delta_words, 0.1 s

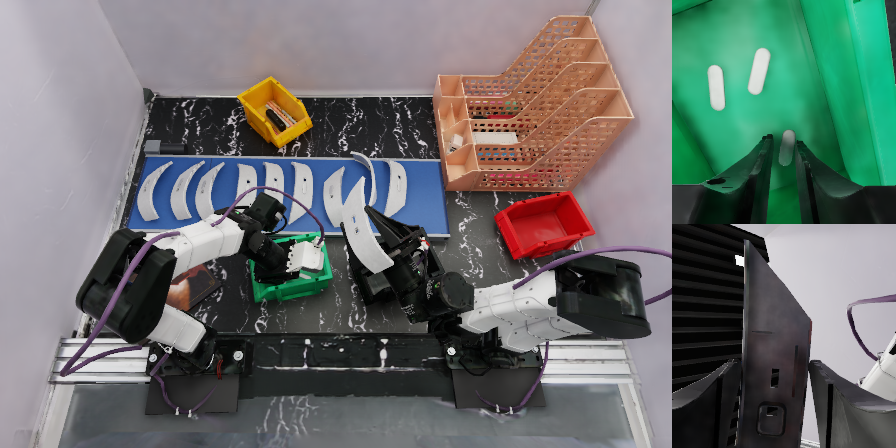R 46 631 357, -50 -32 81, -68 72 -15, 48. L -115 926 372, 46 88 -8, -9 -4 -100, 15. Camera 946, 1 87 49, 100 -1 0

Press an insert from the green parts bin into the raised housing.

R right 0 close 42 L left 1 down 5 near 2 tipnear 1 close 3
